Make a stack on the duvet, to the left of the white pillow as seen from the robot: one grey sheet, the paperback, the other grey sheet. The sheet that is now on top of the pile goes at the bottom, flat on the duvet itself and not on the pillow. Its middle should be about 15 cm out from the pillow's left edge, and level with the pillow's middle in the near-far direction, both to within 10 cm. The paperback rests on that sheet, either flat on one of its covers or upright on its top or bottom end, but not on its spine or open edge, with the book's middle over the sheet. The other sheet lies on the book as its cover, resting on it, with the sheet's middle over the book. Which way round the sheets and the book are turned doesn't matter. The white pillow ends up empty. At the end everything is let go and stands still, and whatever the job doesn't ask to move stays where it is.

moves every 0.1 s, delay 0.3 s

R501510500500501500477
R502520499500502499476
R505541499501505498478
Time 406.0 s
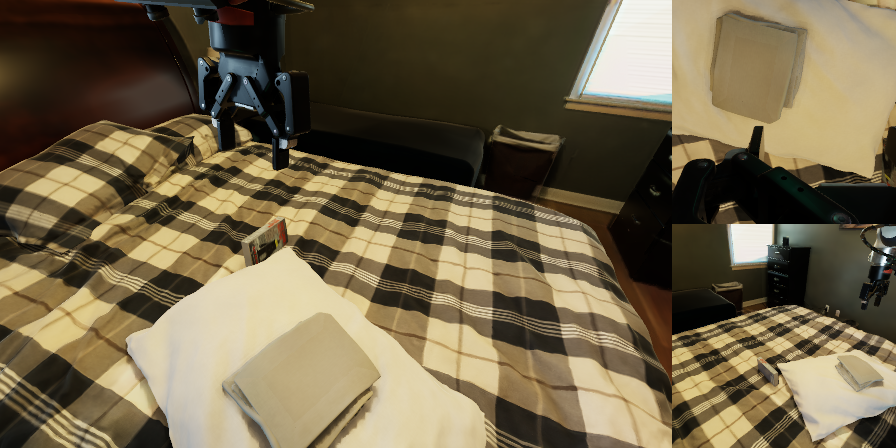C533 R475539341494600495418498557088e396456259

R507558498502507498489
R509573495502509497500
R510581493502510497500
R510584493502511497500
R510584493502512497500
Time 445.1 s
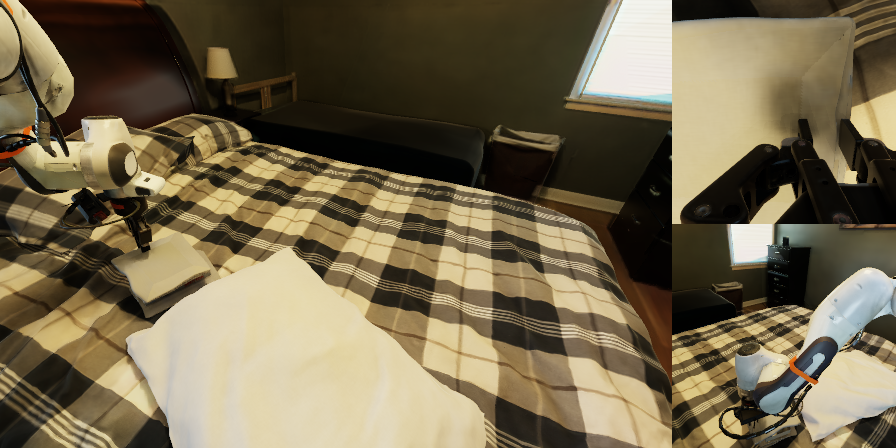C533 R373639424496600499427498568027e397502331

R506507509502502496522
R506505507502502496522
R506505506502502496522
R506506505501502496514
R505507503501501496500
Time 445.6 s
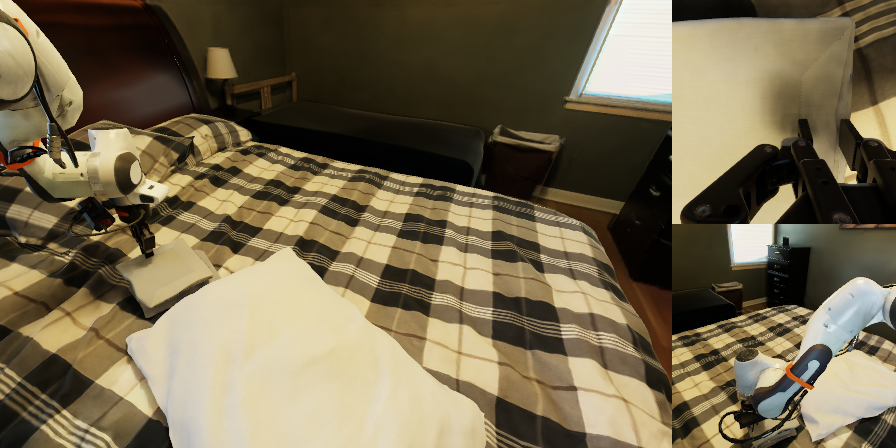C533 R374642425496600499427498569035e397506333

R504507503501501497500
R504506502501501497500
R503506502
R502504502
R501502502
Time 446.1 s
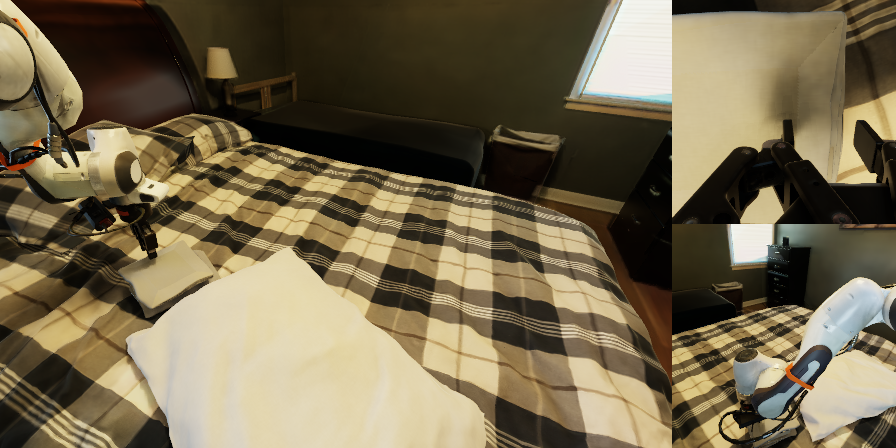C533 R375643425499600499428500569050e396506334

R500500502
hold
hold
hold
hold
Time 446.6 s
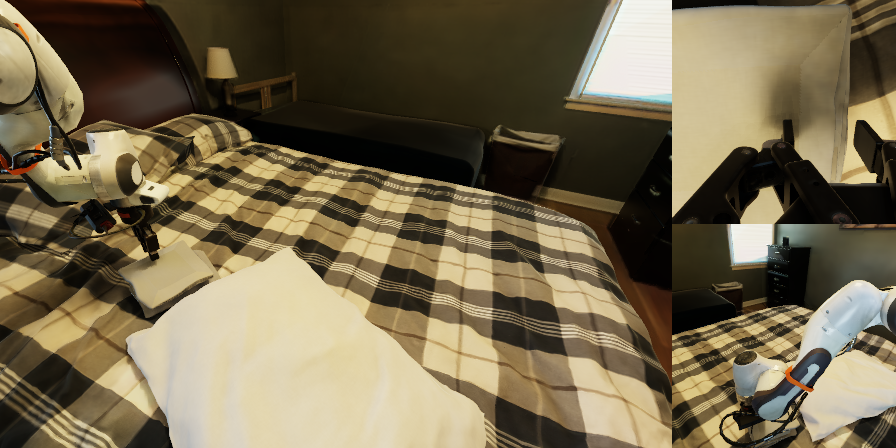C533 R375644426500600500428500570050e396507334

R500490499
R500480499
R500461499
R500445497
R499431493498500500539
R499425487497500501539
R499424483496501502537
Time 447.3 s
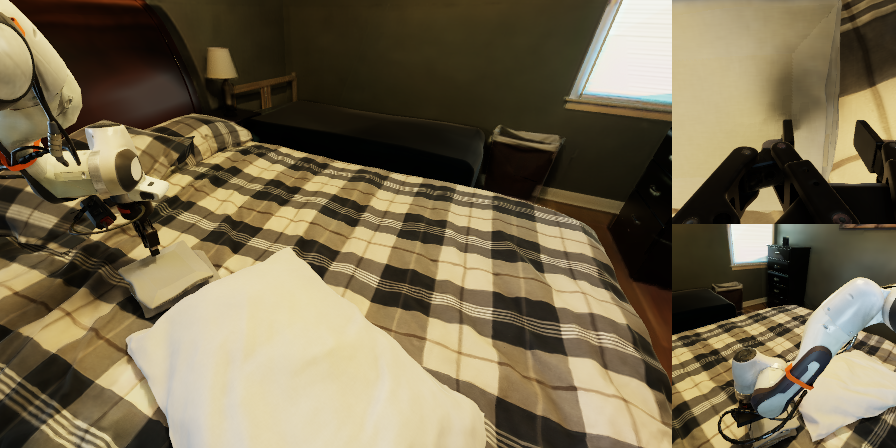C533 R375638429501600503428499569050e396504332

R499427480496501502527
R499443479496500502518
R498458479496499503508
R497477480496499503500
R497489481496498503500
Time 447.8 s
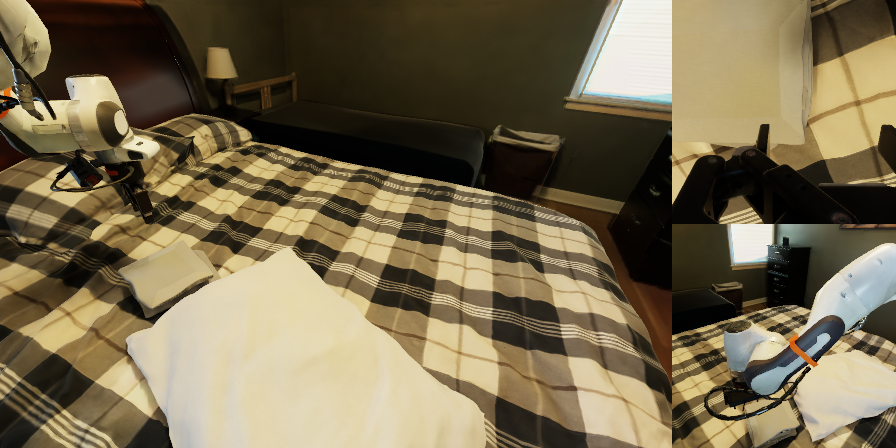C533 R376612431503600504429499571089e396492326

R497496482496498503500
R497497483496498504500
R497496485496498504500
R497495486496498504500
R499494488497498503500
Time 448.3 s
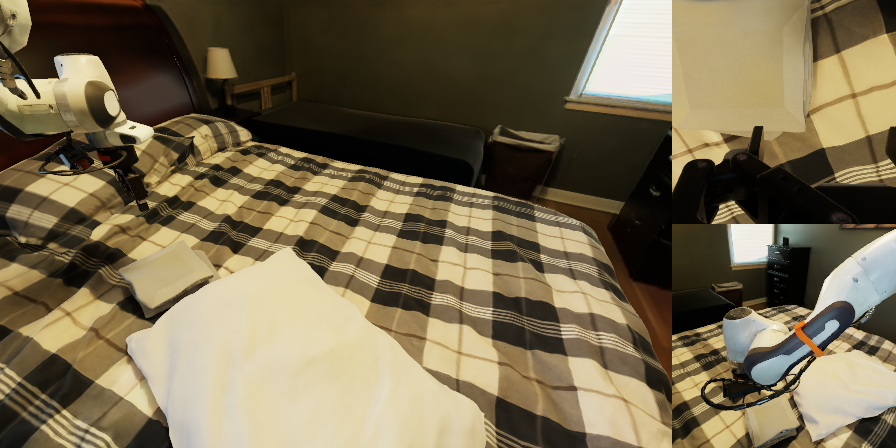C533 R376608429503600503429500571089e396488323

R499495491
R499497494
R499499497
hold
hold
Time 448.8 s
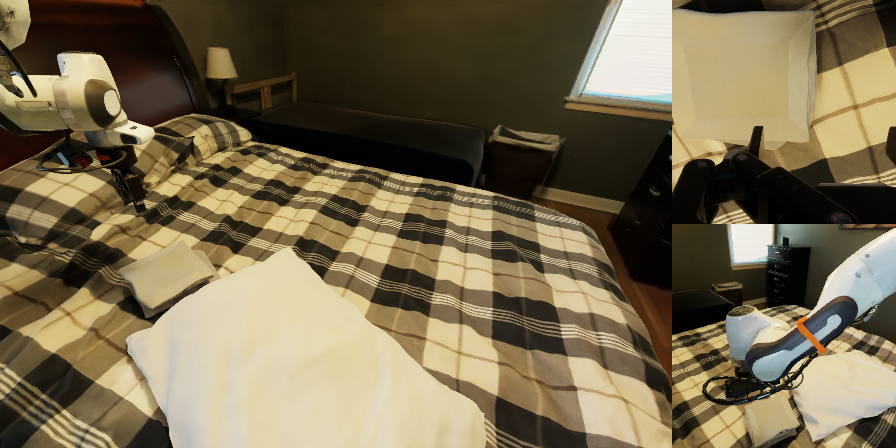C533 R375606426500600500428500570089e397486322

R501501502
R501501502
R501501502
R500501502
R500501502
R500501502
R500501502
R500501502
R500501502
R500501502
R500501502
R500501502
R500501502
R500501502
R500501502
R500501502
R500501502
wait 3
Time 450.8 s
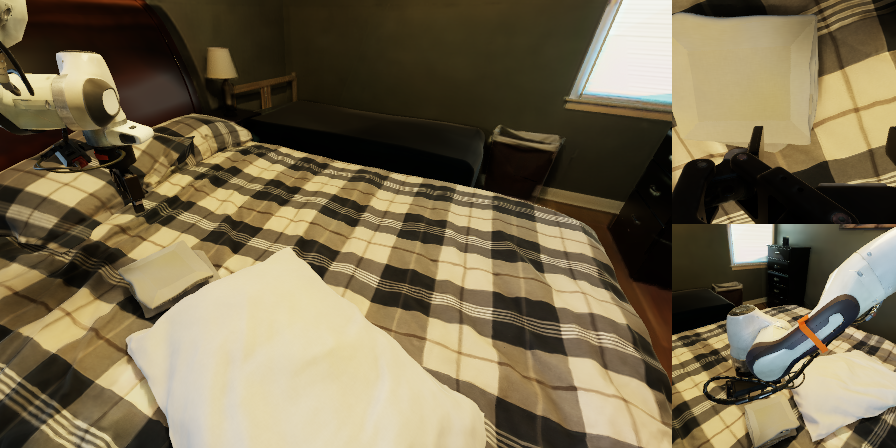C533 R375606426499600500428500569089e397486321

hold
hold
hold
hold
hold
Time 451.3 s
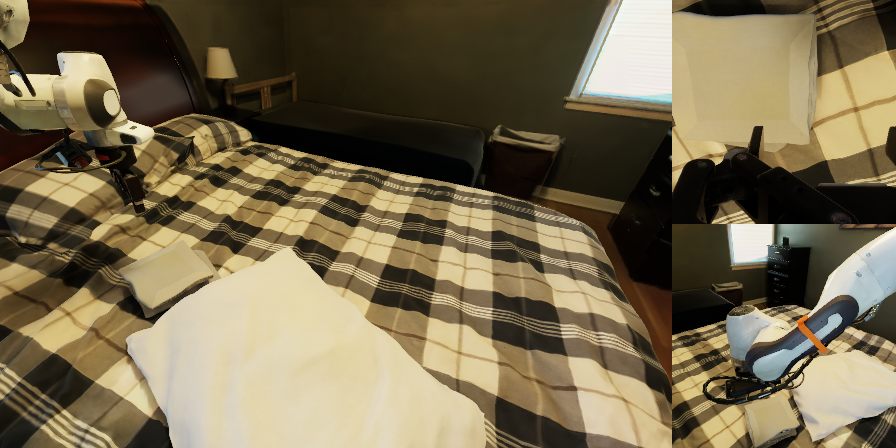C533 R375606426499600500428500570089e397486322

done
